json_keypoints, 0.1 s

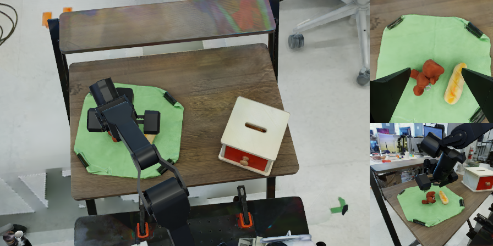R 490 174 71, 47 -5 -88, -11 -99 0, 86. Camera -125 57 1204, 47 -3 -88, -6 -100 0
{"arm": {"points": [434.0, 179.4, 177.0, 495.7, 226.3, 71.2, 484.0, 121.0, 70.7]}}

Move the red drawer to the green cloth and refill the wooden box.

{"arm": {"points": [435.7, 184.7, 168.1, 497.8, 231.1, 62.3, 484.8, 125.9, 61.6]}}
